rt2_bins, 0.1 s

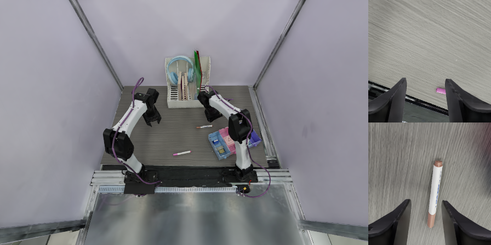R 373 -152 91, 11 -38 -92, -98 -20 -4, 35. L 299 221 170, 18 12 -98, 49 -87 -1, 42. Camera -167 10 966, 50 2 -86, 0 -100 -3

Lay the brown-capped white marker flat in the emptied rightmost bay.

0 128 128 125 128 128 127 152 128 128 128 128 128 128 137
